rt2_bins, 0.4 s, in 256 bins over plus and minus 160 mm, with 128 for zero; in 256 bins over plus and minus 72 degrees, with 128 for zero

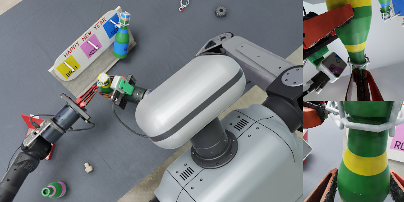R 390 56 165, 86 46 -24, 47 -88 1, 52. L 385 100 233, 14 -99 1, 97 14 19, 2. Camera 90 121 1064, 18 -15 -97, -64 -76 0

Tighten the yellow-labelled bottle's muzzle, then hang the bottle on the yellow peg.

0 128 128 128 128 128 128 224 128 127 128 128 128 128 189
